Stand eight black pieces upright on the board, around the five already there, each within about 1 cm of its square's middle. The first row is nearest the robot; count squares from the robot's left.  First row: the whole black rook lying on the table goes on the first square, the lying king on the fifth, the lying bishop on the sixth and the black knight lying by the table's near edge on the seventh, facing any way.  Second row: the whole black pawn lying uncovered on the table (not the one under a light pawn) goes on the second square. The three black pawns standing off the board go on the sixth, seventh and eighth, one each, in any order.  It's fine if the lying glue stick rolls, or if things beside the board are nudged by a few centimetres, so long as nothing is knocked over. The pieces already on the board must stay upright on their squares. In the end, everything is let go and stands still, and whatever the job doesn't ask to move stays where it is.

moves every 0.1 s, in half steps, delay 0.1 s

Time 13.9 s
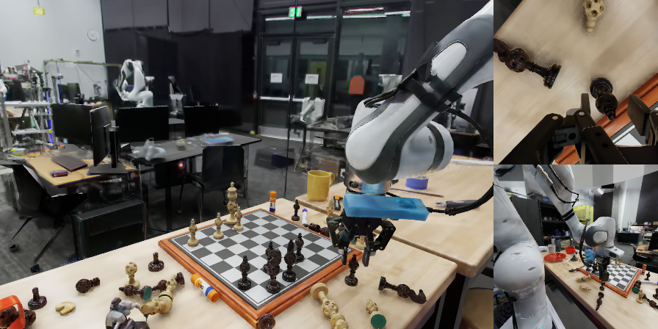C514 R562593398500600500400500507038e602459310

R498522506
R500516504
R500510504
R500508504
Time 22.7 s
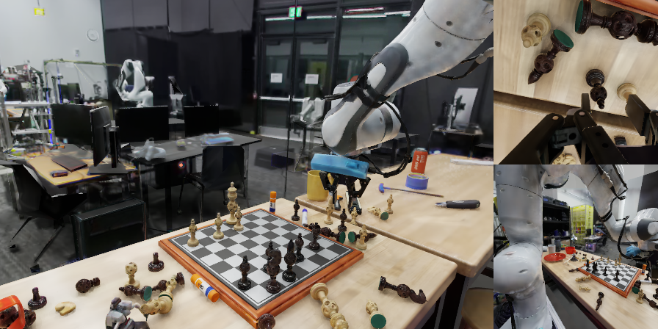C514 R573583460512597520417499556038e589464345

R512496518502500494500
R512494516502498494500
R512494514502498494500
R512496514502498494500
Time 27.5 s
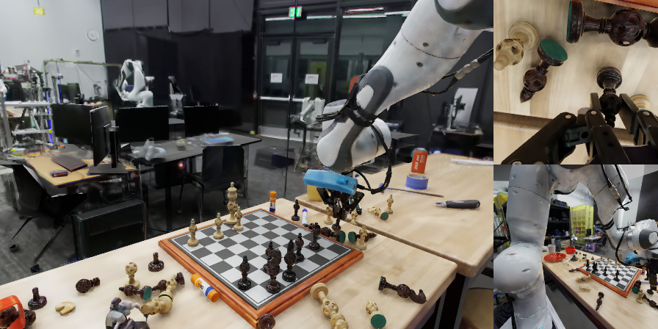C514 R572592461517597517425502566021e585468352

R450388414504548500490
R454406410504544500490
R462426418504536500490
R466464420504530500490
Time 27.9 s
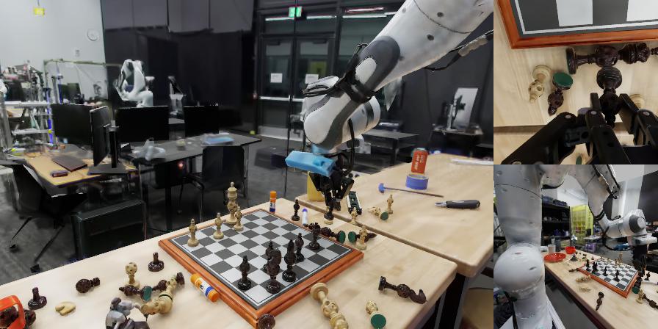C514 R563580451522597513443502582021e586464343

R470494422504524500490
R472514426504520500490
R482508444504512502490
R486508460506506502490
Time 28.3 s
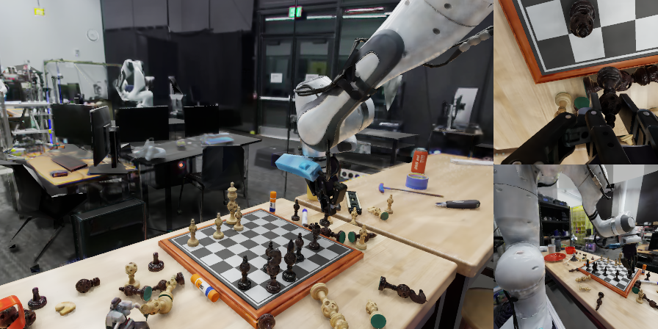C514 R558582440524597509454503589021e587463339

R490506476506502504490
R492508484508500504490
R490508488508500504490
R488506492506498504490
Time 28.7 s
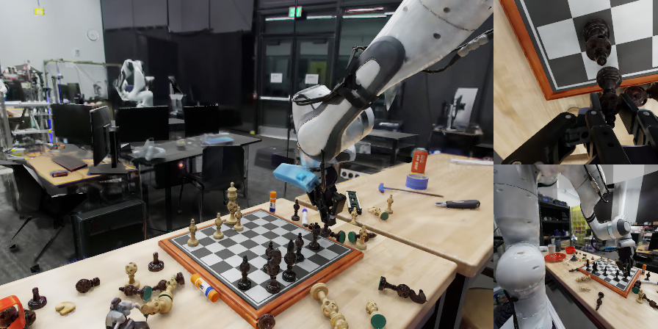C514 R558587436525596508456503590021e586463339

R488502496506498504490
R486500498506498504490
R486498500506498504490
R486500500506498504490
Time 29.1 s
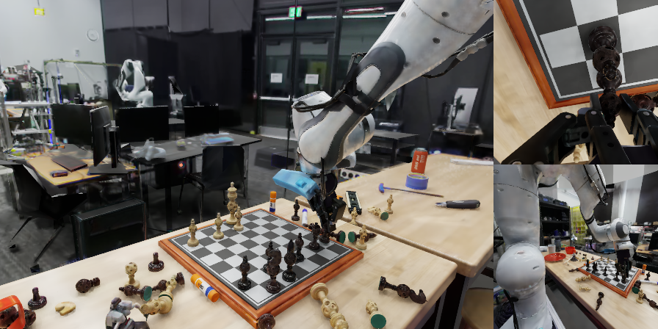C514 R557590435525597508456503590021e586463339

R486500500506498504490
R486500500506498504490
R486500500506498504490
R488500500506498504490
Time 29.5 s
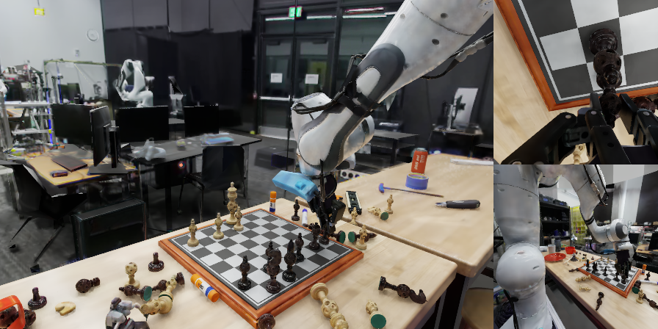C514 R557591435525596509456503590021e585463339

R488500500506498504490
R488500500506498504490
R488500500506500506490
R488500500504500506490
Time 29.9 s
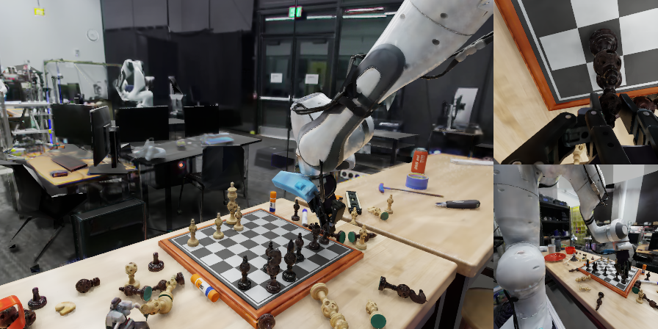C514 R557591435526596509456503590021e585463339

R488500500504498506490
R488500500504498506490
R494498500502500502490
R500496500500500500490
R500496500
R498496500
R498496500500500500514
R498496500500500500514
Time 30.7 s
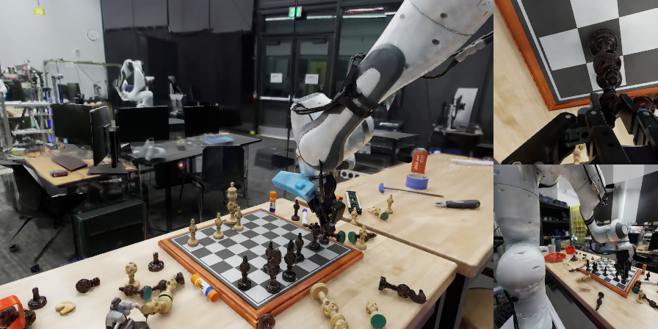C514 R557591435526596509456503590021e585463340

R498496500500500500514
R498494500500500500507
R506478514502510506500
R514466524502518510500
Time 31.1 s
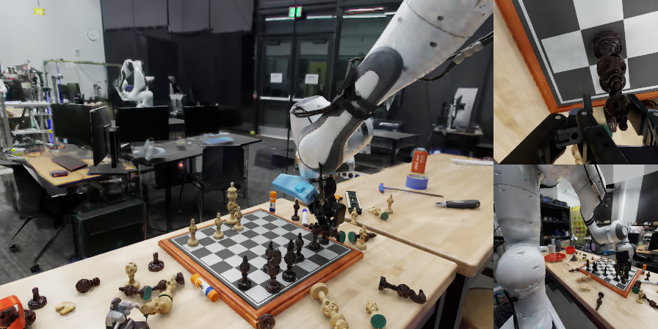C514 R558592434526596508457504590034e585463340

R520460530500532518500
R524458530498542522500
R522460526496548524500
R518462522494552524500
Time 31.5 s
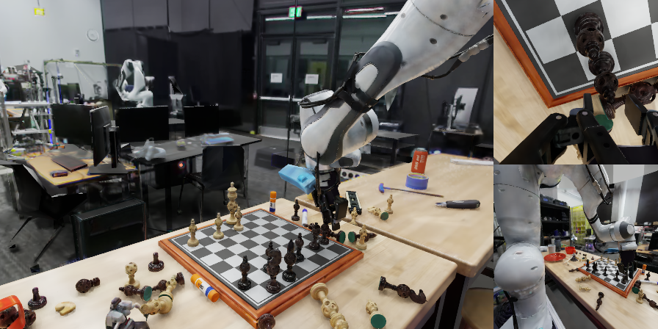C514 R561589438521598505471501596034e586463341

R514464520492552524500
R510466520492552524500
R508470522490552522500
R508474524490554522500
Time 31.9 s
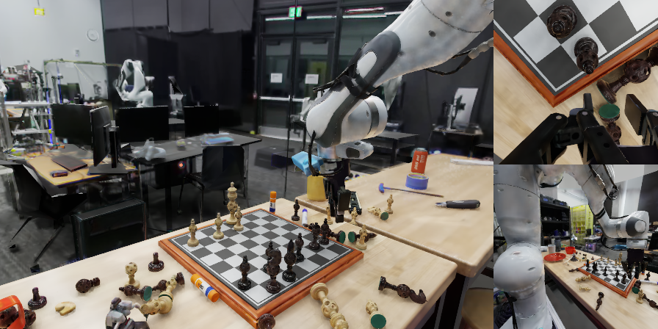C514 R564585441510599498496502600034e588463342

R504480530488554520500
R502486534486554520500
R498490538484552520508
R496494542484552518508
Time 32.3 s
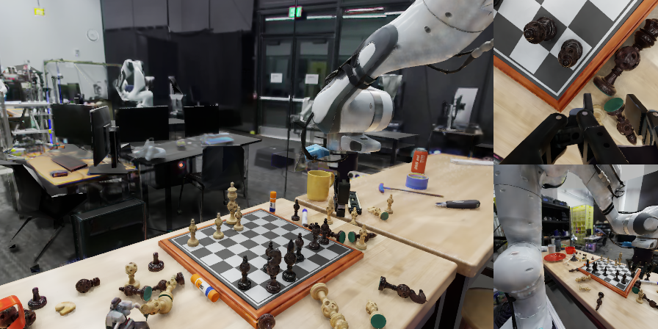C514 R567583444500600491523509597035e588464344

R492498544482552518506
R490502544480554516500
R484508544480552516500
R482512542480548514500
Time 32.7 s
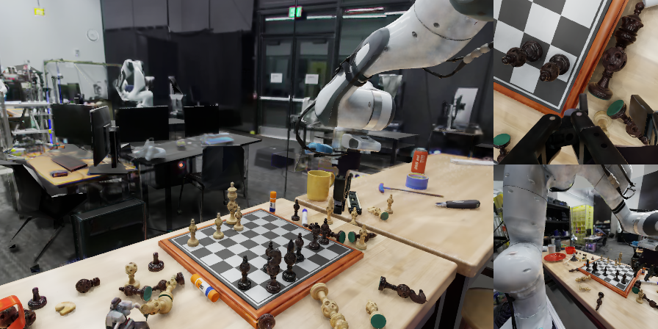C514 R567584448489598484546519586042e587467351

R484508536484536512500
R484508530488528510500
R484506526490522510500
R484504522492520508500
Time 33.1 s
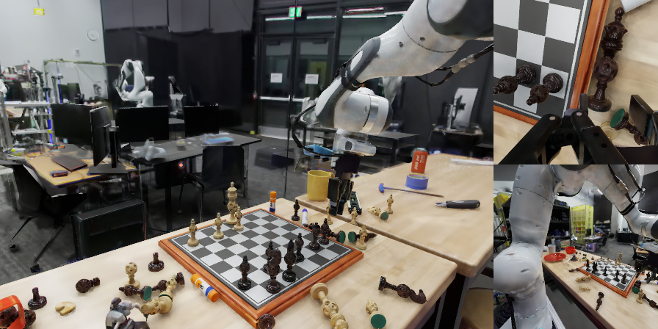C514 R566588451483596479560527575042e586471358

R486502522492518508500
R486502522492518508500
R488502522494518508500
R490498520496514508500
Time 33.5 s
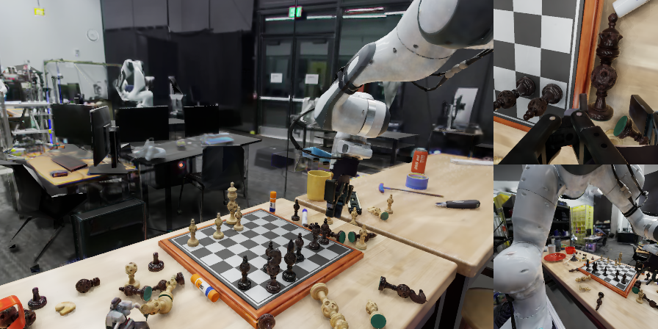C514 R565590452480595477566531569042e585473361

R492494516498508508500
R492488512498506508500
R492486512498504506500
R492484512500504506500
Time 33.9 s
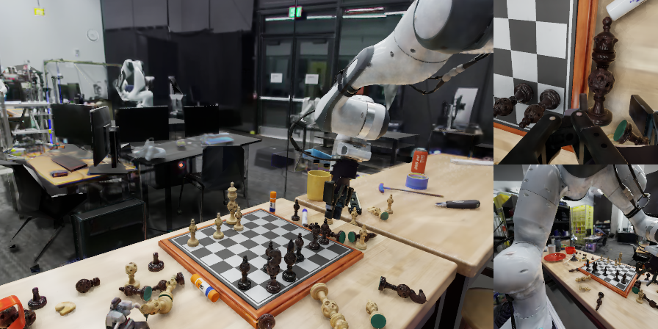C514 R565591453478595476568532566042e585474362

R492486512500504506500
R494488508500502506500
R496494506
hold
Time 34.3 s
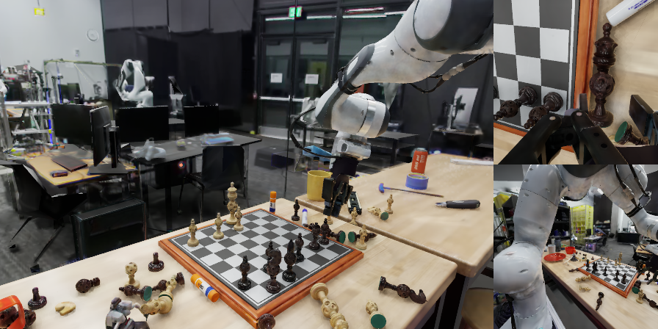C514 R564589454476594476568534565042e585474363

hold
hold
hold
hold
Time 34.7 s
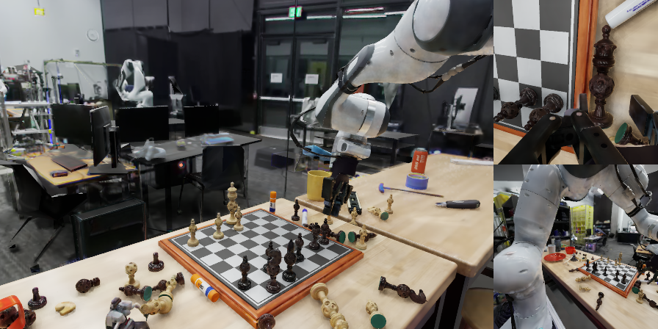C514 R564590455475594476568535565042e585474363

hold
hold
R496518494
R494534488
